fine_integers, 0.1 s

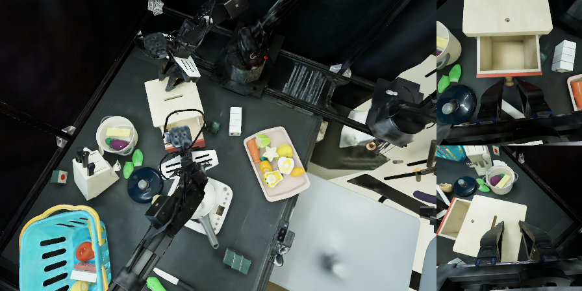R 178 -258 123, 40 56 -72, 81 -58 0, 33. L 42 -108 56, 40 -48 -78, -77 -64 0, 23. Camera -108 -1 700, 11 -24 -96, -91 -41 0
17794,-25815,12288,-23428,-12065,-9452,3289,4220,-10764,5609,24709,-11486,8654,2312

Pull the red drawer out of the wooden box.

17447,-26135,11693,-23586,-12260,-9066,3222,2100,-8346,5522,24707,-11658,8590,1006
